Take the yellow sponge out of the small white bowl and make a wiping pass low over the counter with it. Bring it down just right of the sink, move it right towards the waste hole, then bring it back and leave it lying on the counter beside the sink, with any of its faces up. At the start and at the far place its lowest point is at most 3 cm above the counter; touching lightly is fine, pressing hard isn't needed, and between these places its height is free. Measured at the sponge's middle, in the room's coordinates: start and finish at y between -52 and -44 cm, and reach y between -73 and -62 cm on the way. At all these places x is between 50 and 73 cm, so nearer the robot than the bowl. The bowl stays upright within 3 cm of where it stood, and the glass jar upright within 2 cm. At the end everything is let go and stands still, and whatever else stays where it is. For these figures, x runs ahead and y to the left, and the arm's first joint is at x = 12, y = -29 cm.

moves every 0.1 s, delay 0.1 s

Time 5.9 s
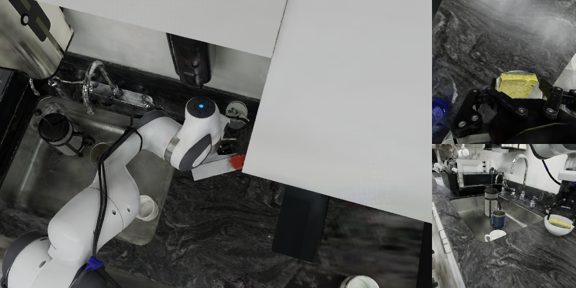C573 R493810325505598481403500474088e422704246

R500508500503499500460
R500505500503499500460
R500503500502500499460
R500502499502500499460
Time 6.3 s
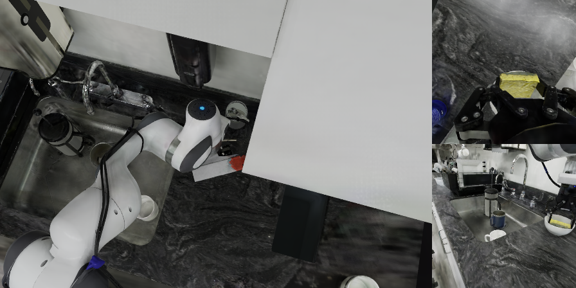C573 R494812325505598482403500474070e423705247

R499504498501500499460
R499505498501500499460
R498504498501500500460
R498504498501500500460
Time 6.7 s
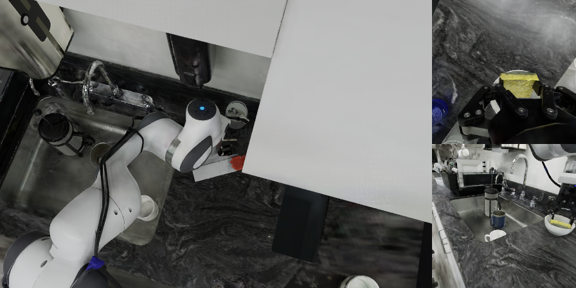C573 R494812325505598482403501474062e423705246

R498504498
R498504498
R498504498
R498504498
